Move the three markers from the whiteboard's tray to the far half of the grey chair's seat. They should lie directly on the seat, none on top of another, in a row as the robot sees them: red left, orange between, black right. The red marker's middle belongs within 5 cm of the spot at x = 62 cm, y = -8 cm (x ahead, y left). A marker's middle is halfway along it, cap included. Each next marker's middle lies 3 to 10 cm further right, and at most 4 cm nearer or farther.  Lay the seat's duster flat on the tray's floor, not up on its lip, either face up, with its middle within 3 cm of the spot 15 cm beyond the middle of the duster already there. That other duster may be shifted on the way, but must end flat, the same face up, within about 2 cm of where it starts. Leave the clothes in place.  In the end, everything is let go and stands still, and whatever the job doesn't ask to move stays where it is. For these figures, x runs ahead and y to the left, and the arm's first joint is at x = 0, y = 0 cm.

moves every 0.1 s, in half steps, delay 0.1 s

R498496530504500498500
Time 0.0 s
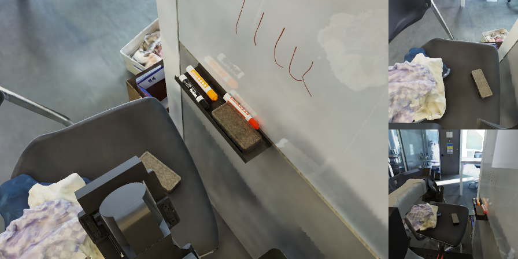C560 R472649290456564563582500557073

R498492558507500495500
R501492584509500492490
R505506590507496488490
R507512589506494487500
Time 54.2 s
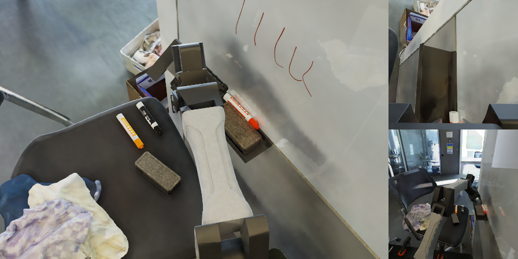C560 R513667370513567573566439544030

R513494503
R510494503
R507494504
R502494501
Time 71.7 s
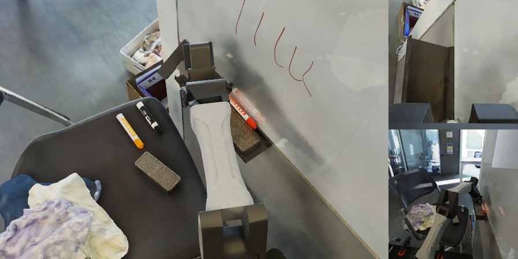C560 R518672374514568572566440545010

R494476501
R496488502
hold
R497506503
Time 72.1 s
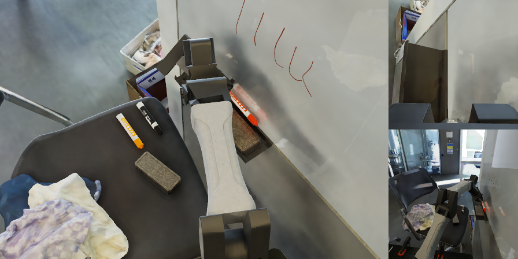C560 R518669374514567573566439543010

R497506503
R497504503
R499504502
R499504502
R499506502
R499504502
R499506502
R499506502
R499506502
R499506502
R499506502
R499504502
R499504502
R496482499502500501490
R491464495506498502490
R482448493510498503490
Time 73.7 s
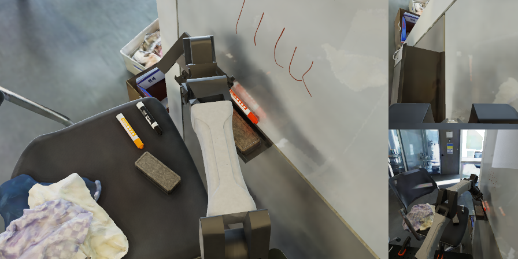C560 R518666375513565574566438542010

R472438490512496505490
R445432491515494510490
R425430493518492515490
R439440496517494517490
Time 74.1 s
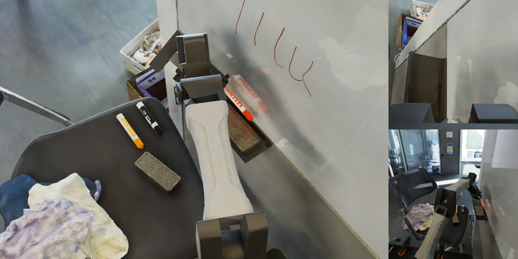C560 R511663375510563577566438542010

R433452493515494520490
R431466492511496522490
R446474489507498516490
R434478489506496518490
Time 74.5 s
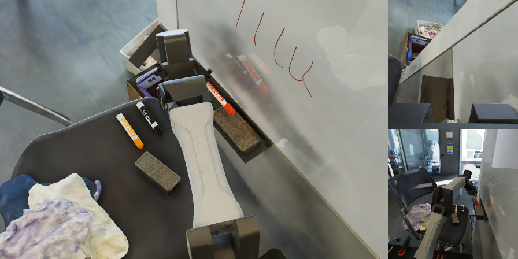C560 R500659376501558581568440542010

R425476490508494522490
R438476490507496519490
R432484491505494522490
R426492488502494523490
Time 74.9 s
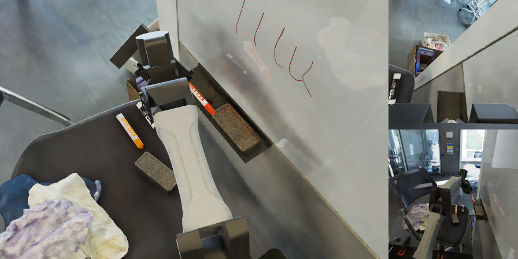C560 R489658376493555583571444543010

R441492490502496520490
R432502491501496521490
R425512493501496524490
R441516495498498522490
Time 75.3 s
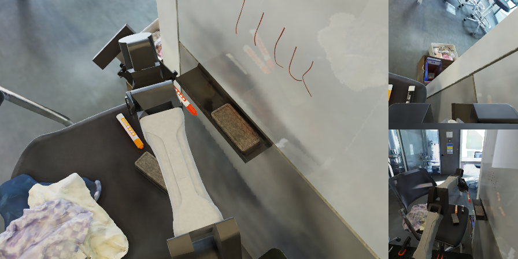C560 R478656375485551585574449544010

R437536492492496522490
R431554492489496522490
R443556497489498519490
R435576493485496518490
